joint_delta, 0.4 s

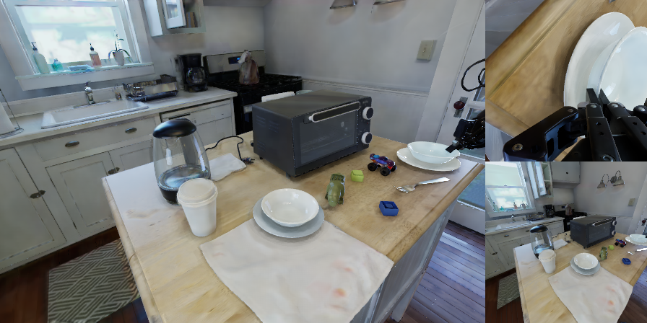R joints -46 46 -21 -91 55 104 -50, 416 -476 45, 44 50 -75, 50 55 67, 4. Camera 289 477 404, 71 -53 -46, -63 -78 -6

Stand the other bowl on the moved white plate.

R500505501501504505493496
